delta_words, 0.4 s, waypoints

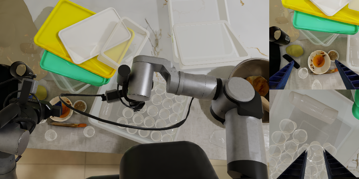R -9 983 201, -17 99 -4, -20 1 98, 41. L -316 894 181, 9 82 56, 98 1 -18, 103. Camera 1068, 0 97 23, 100 0 0

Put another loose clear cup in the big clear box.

R left 1 down 29 tipaway 0 close 2
